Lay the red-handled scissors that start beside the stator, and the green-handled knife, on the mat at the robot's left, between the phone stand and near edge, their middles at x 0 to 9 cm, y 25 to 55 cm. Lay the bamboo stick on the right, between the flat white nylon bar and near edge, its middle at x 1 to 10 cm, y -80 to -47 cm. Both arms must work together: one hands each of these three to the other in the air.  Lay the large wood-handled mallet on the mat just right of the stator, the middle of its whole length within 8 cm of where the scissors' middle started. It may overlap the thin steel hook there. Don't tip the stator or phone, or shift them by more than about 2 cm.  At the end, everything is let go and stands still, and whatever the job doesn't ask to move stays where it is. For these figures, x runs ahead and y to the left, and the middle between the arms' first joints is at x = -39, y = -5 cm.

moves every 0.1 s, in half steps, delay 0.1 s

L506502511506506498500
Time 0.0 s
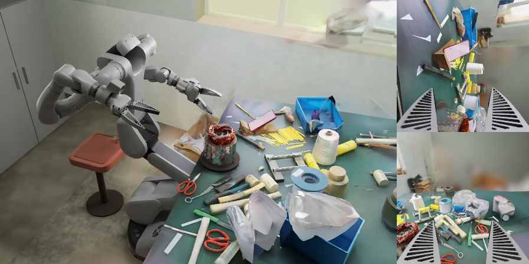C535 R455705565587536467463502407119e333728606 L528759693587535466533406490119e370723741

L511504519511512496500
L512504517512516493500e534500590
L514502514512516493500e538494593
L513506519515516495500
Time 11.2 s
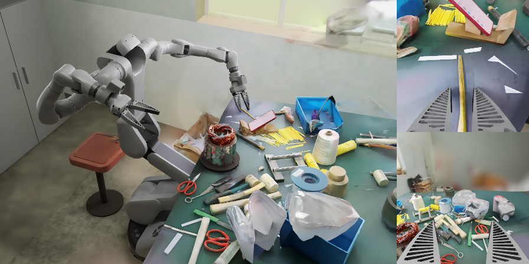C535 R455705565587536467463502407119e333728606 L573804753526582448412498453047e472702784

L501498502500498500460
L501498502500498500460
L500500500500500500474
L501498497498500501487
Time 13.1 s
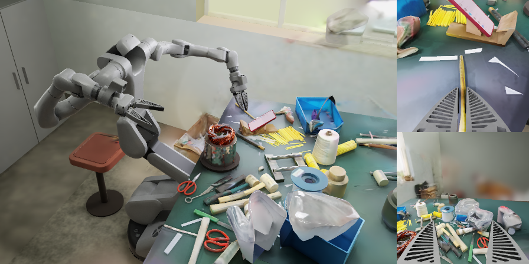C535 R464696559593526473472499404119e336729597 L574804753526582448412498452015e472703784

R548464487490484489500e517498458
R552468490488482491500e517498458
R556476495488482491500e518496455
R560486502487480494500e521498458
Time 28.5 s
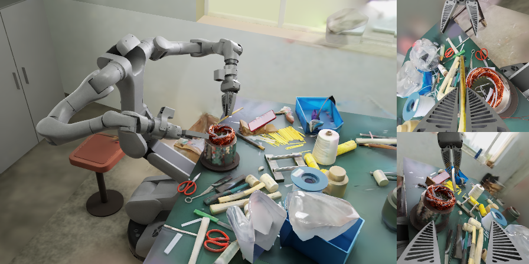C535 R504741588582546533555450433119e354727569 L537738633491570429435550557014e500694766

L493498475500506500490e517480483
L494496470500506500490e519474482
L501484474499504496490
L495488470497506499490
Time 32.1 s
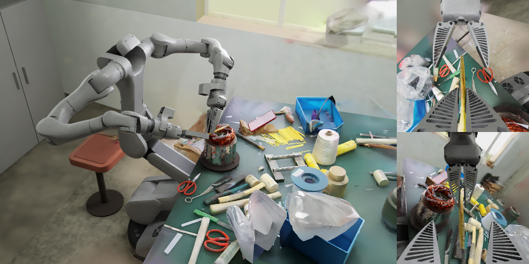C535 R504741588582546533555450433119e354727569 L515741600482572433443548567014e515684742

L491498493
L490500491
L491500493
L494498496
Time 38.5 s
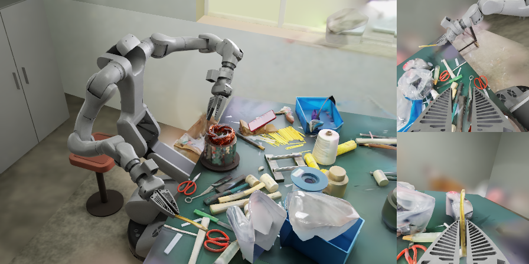C535 R477758479555527421420489441012e379760605 L517729610470565430435540564043e512681750

R437644497535546498490e589522564
R456632520534538500490e584512555
R476612534530528502490e574506546
R489590540524520502490e560502538
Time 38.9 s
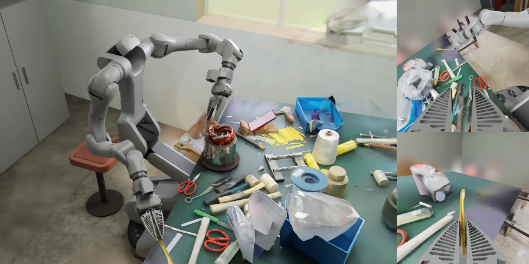C535 R465785480530546417406499465012e394763616 L517729610470565430435540564043e512681750

R498564537518514502490e544498529
R502538525511508502490e527498516
R507516512e513500506
R507506508
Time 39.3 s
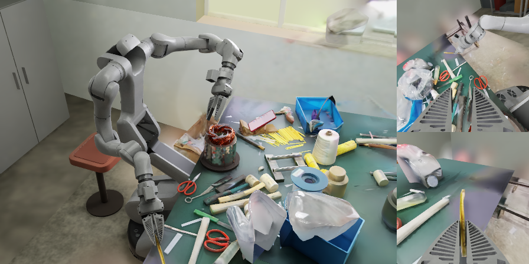C535 R464793485523553419404500472012e401763620 L517729610470565430435540564043e512681750

R506504506
R506502504
R506502504
R506502504
R505502502
hold
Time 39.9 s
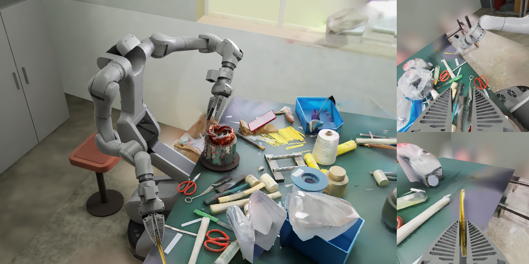C535 R465793485524553419404500472012e401763620 L517729610470565430435540564043e512681750

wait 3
R500508500
R500516500
R499516498
R496514499
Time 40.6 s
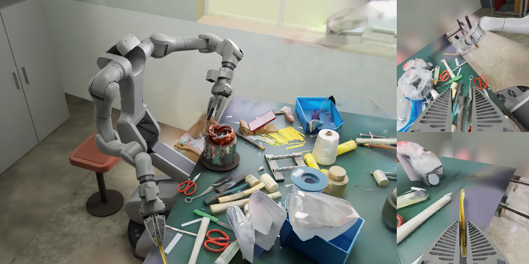C535 R465796486524554419404501472012e401763621 L517729610470565430435540564043e512681750

R496512499
R497512499
R497512497e482500498
R497510497e482500496
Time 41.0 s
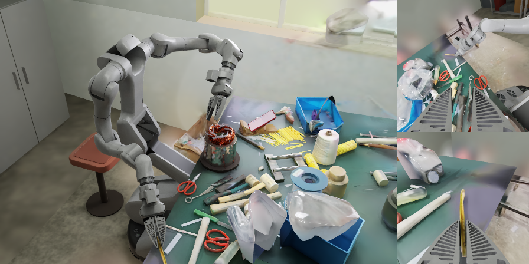C535 R466798486524554419404501472012e400763621 L517729610470565430435540564043e512681750

R492508496
R495508498
R497508499
R497504499
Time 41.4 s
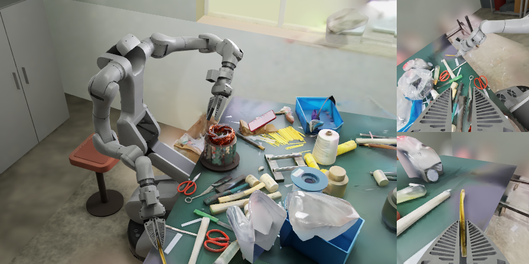C535 R465800486524554419404501472012e398763621 L517729610470565430435540564043e512681750

R497502497
R497504497
R497506497
R497508497
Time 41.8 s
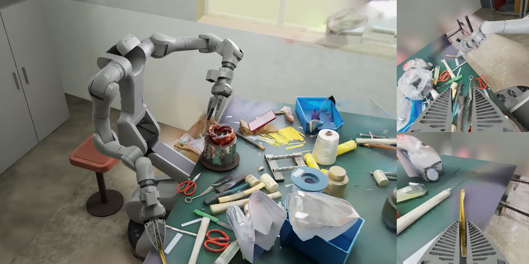C535 R465801486524554419404501472012e398763621 L517729610470565430435540564043e512681750

R497508497
R497506497
R497506497
R497504499e486500497
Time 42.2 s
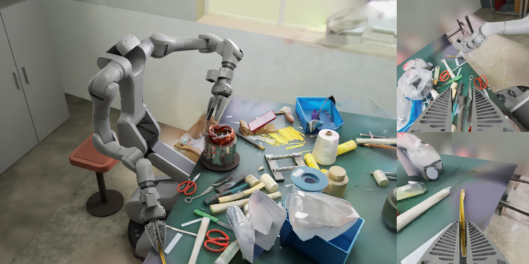C535 R465803486524554419404501472012e397763621 L517729610470565430435540564043e512681750

R497500499e486500497
R494498496
R495498498
R495498498
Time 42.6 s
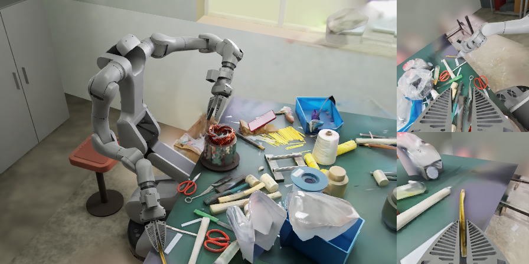C535 R465804486524554419404500472012e396763620 L517729610470565430435540564043e512681750

R495498498
R497498497
hold
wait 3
R500500500500500500537
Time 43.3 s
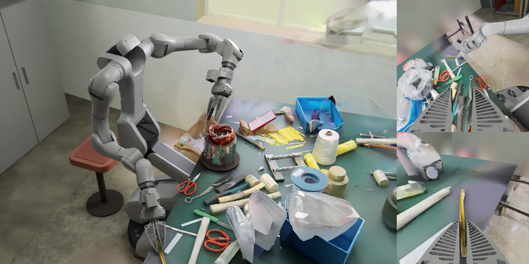C535 R465803486524554419404500472012e396763620 L517729610470565430435540564043e512681750

R500500500500500500537
R500500500500500500528
R500500500500500500506
hold
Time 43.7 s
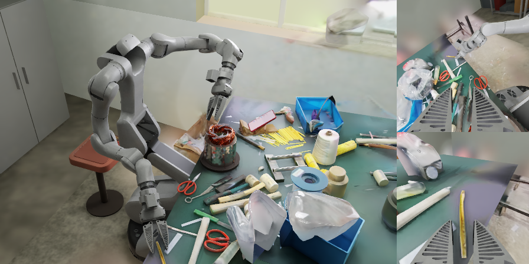C535 R465803486524554419404500472047e396763620 L517729610470565430435540564043e512681750

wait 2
R499488503
R498476505
R496472506
R496472506
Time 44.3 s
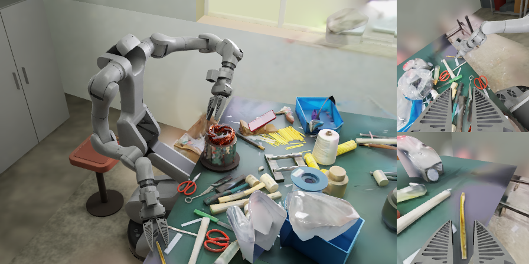C535 R465800486524553419404500472047e396763620 L517729610470565430435540564043e512681750

R498472505
R499472504
R499470504
R498470505
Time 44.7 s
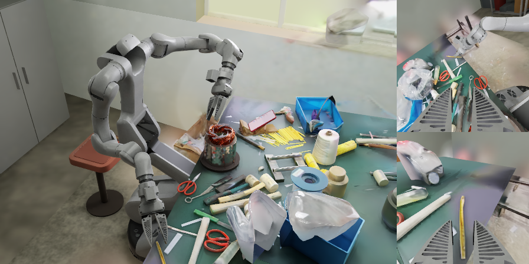C535 R464794487524554419404500472047e397763620 L517729610470565430435540564043e512681750

R499480504
R501492502
hold
hold
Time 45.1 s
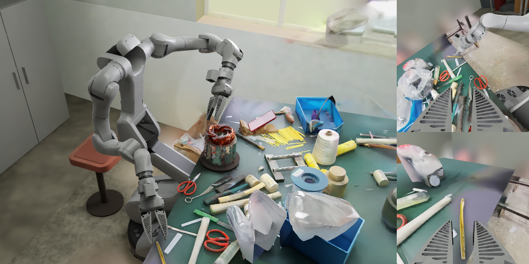C535 R464792488524554419404500472047e398763620 L517729610470565430435540564043e512681750

hold
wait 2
R521494512498490501500e489500498
R574484546496466499500e461498493
R632484606496438501500e431496486
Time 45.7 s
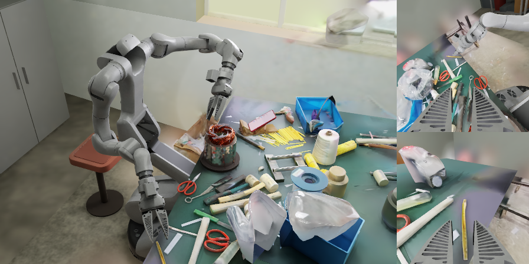C535 R472789492533552421408501462047e394763619 L517729610470565430435540564043e512681750

R647496666500422506500e413490478
R628516707503418509500e408484476
R587530707508428510500e419482480
R539528645508454510500e446486485
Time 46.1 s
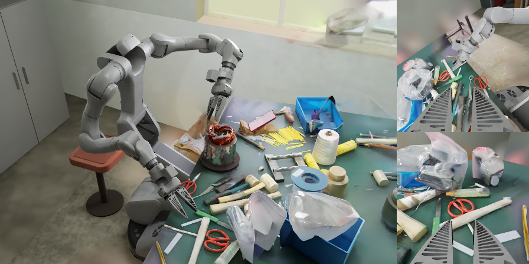C535 R498790529568555452441501419047e381761616 L517729610470565430435540564043e512681750

R510516564502480506500e476492492
R500508519501494502500
R500504506
R502502506
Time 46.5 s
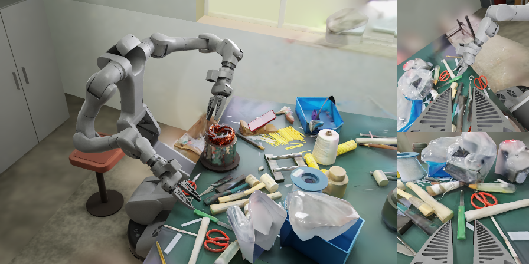C535 R499792537570558458448500414047e376760615 L517729610470565430435540564043e512681750

R502502506
R502502506
R501502504
R501502504
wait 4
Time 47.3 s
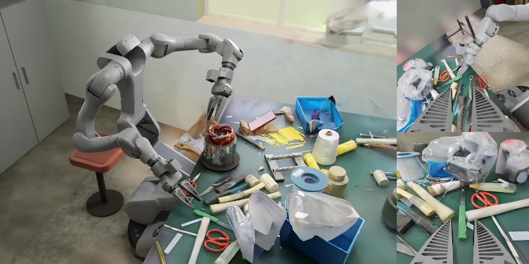C535 R500792537570558458449501414047e376760615 L517729610470565430435540564043e512681750

R504510499500500500496
R507518495
R510518492
R510514492
R511510494
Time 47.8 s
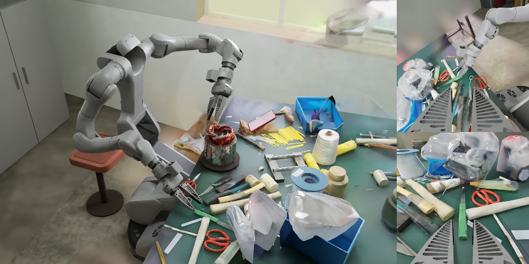C535 R501796537570558459449501414044e376760615 L517729610470565430435540564043e512681750

R511510494
R509508495
R508506493
R509506495
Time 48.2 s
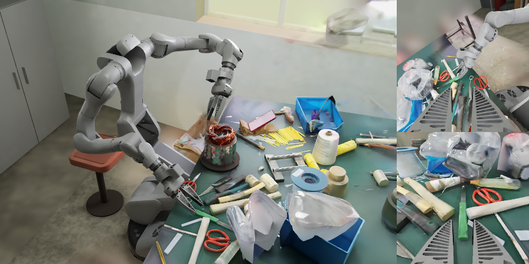C535 R502799536570558459449501414044e376760614 L517729610470565430435540564043e512681750

R509506495
R507504495
R507502495
R505504496
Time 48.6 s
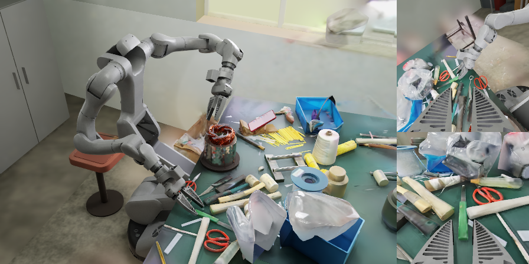C535 R503800536570558459449501414044e377760614 L517729610470565430435540564043e512681750

R505504496
R503506497
R503506497
R503506497
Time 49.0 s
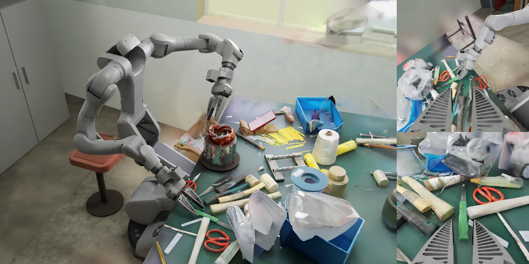C535 R503802536570558459449501414044e377760614 L517729610470565430435540564043e512681750

R503506497
R503506497
R503506497
R501504497
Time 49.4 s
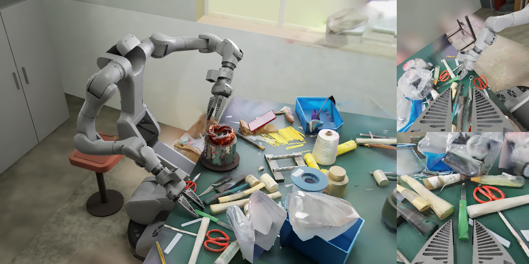C535 R504803536570558459449501414044e377760614 L517729610470565430435540564043e512681750

hold
hold
R501500497500500500460
R501500497500500500460
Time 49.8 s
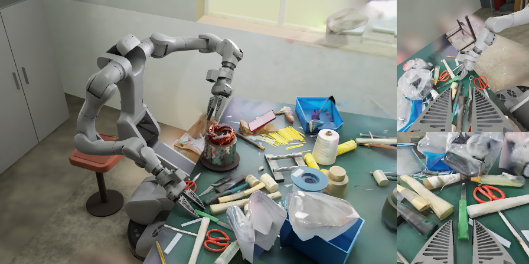C535 R504803535570558458449501414022e377760614 L517729610470565430435540564043e512681750

R499500498500500500478
R500500500500500500480
R500500500500500500480
R502498499500500500480
hold
R500500500
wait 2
R492492503
R486482507
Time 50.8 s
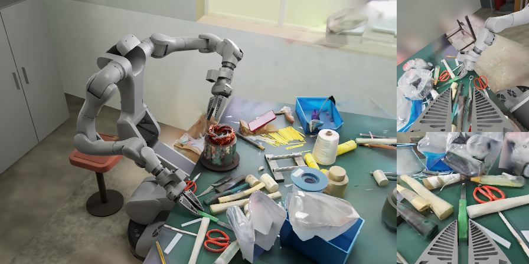C535 R504803536570558459449501414021e376760614 L517729610470565430435540564043e512681750

R479476507
R479478506
R479480506
R479478506
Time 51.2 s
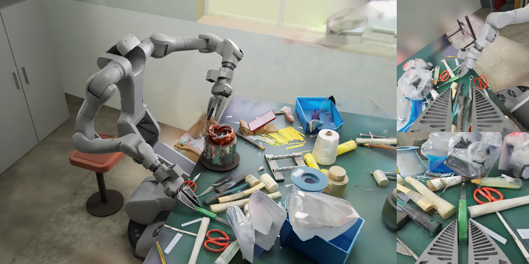C535 R501798538570558459449501414021e374760615 L517729610470565430435540564043e512681750

R477478506
R482484502
R485486505498494501490
R484482510498488501490
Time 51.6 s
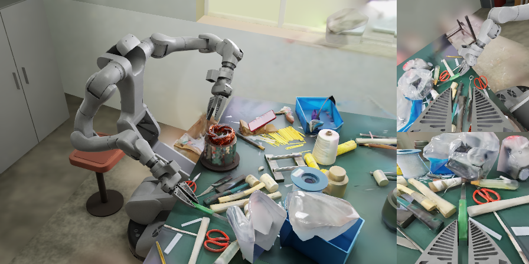C535 R498795540571558460451501413021e371758615 L517729610470565430435540564043e512681750

R483478512500486500490
R481478513500484500490
R486488509498490501490
R488486509498488501490
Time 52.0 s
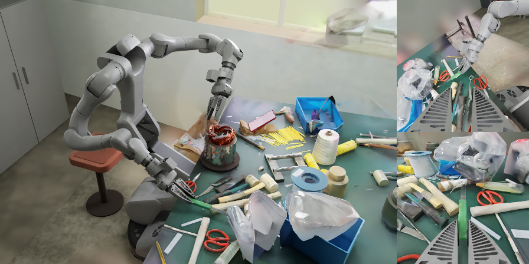C535 R495791542574558467459500409021e365756611 L517729610470565430435540564043e512681750

R488478513499482498490
R485476512497482499490
R488482513498484501490
R494488506500492500490
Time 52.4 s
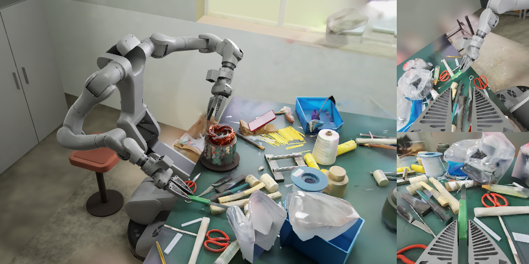C535 R493788545578558476471501404021e360753607 L517729610470565430435540564043e512681750

R498494501
R499496498
R499496498e494494494
R499496498
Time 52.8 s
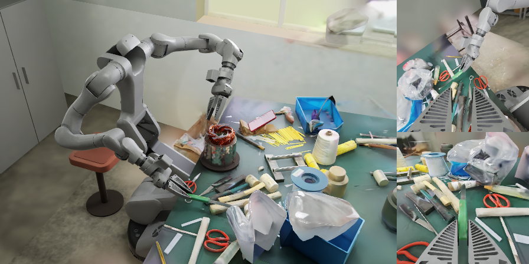C535 R493787546578558478472501404021e359752605 L517729610470565430435540564043e512681750

R498496494
R499498496
hold
hold
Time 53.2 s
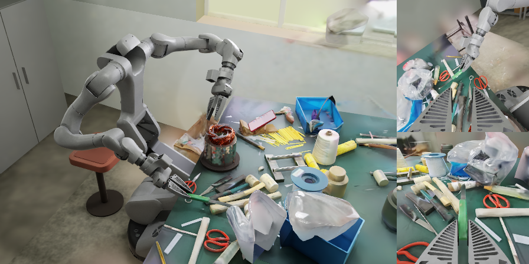C535 R492787545578558477471501404021e358751604 L517729610470565430435540564043e512681750

hold
R507488502497496499490e498498490
R527458509492484495490e499492468
R552418526487468488490e499486443
R567384546479456484490e503478420
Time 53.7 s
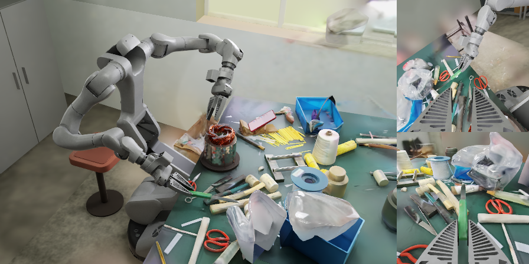C535 R497779548583553484483497402021e358749598 L517729610470565430435540564043e512681750

R570366570473444484490e509468406
R559360600469434486490e515458395
R540370622466430489490e520450395
R517394630464430494490e526444401
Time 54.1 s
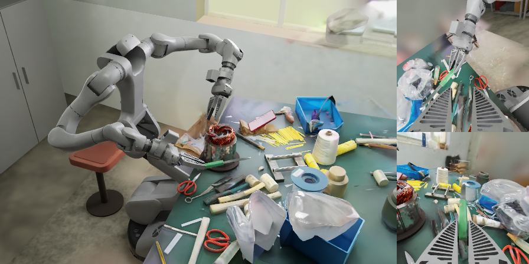C535 R508752567589544514526478406021e361742580 L517729610470565430435540564043e512681750

R495420627464434500490e530442411
R480444609467442503490e529446426
R476466581474456503490e523456447
R483482547484474502490e513472470
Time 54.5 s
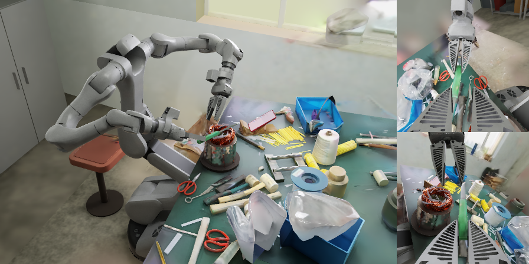C535 R505739589577551538560460431021e365732565 L517729610470565430435540564043e512681750

R493494517494490500490e507490489
hold
hold
hold
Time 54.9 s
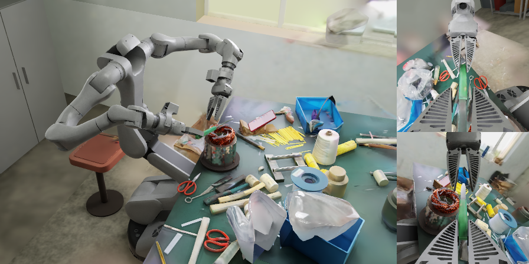C535 R504738591575552540563458435021e366730563 L517729610470565430435540564043e512681750

hold
L497508492
L496516484
L496520482
L496518484
L497518486
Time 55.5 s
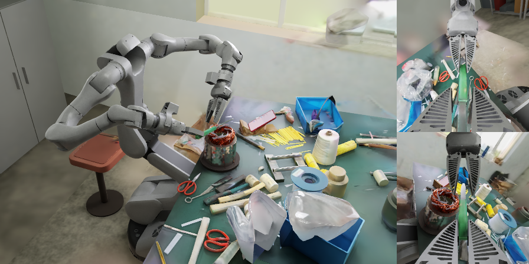C535 R505738591576552540563458435021e366730563 L516732607470564430435540564043e513682749

L500518487
L500516487
L500514489
L499512492e504492492
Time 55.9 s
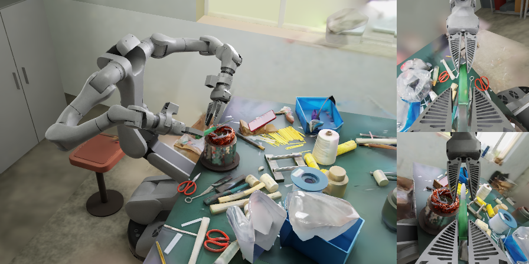C535 R505738591575552540563458435021e366730563 L516734605470564430435540564043e513683747

L499512492500502500500e504490492
L501500491
L499500492
L497504492
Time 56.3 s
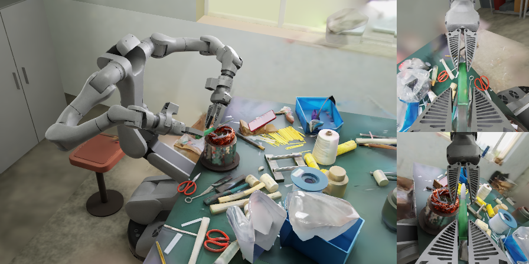C535 R505738591575552540563458435021e366730563 L516737604469565430435540565043e514683745

L499506492
L499508492
L499510492
L499510492
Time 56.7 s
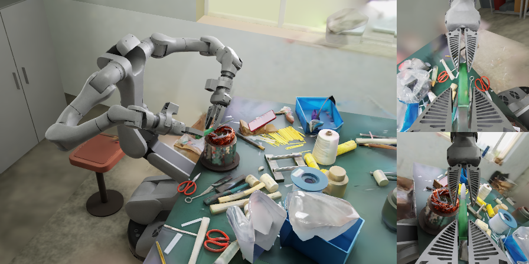C535 R505738591575552540563458435021e366730563 L516738602469564430435540565043e514683744

L499510492
L497510492
L497510492
L500508494
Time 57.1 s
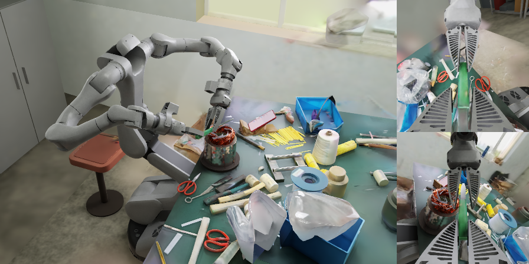C535 R505738591575552540563458435021e366730563 L515739601469564430435540565043e515684744

L501504496
hold
L499502498499500498460
L499502498499500498460
